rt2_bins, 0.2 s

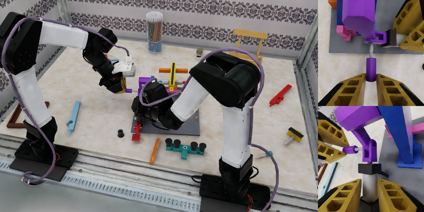R 243 51 59, 61 63 -49, 35 -76 -55, 22. L 286 130 85, 8 -49 -87, -99 -16 0, 14. Camera -433 -181 755, 69 17 -70, 23 -97 -1

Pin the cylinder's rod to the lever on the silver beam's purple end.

0 128 128 128 128 128 128 255 128 128 128 128 128 128 255
